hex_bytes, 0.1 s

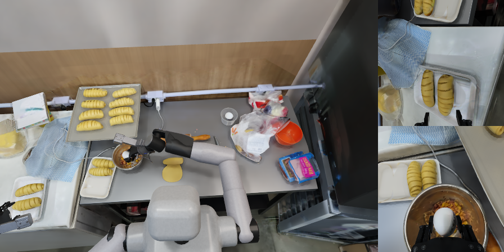R -322 1053 494, -65 75 12, 19 1 98, 45. L -757 993 201, -15 78 60, 20 62 -76, 55. Camera 1144, 0 84 54, 100 0 0

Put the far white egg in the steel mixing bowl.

7CE81186C7FF7CE80B71E800800800800800800381
